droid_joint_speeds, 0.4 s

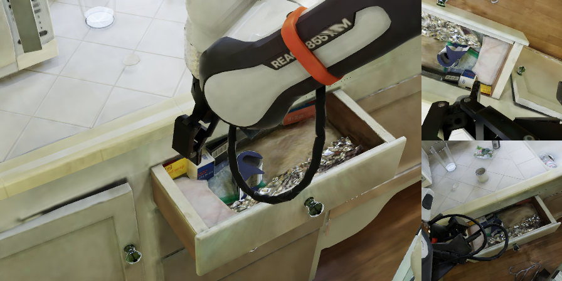R joints -7 -26 1 -163 -6 144 6, 371 -51 100, 9 -8 -99, 13 99 -7, 88. Camera 40 468 757, 37 -57 -73, -84 -55 0

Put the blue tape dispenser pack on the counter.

[-0.18, 0.26, -0.12, -0.03, -0.08, 0.36, -0.02, 0.00]
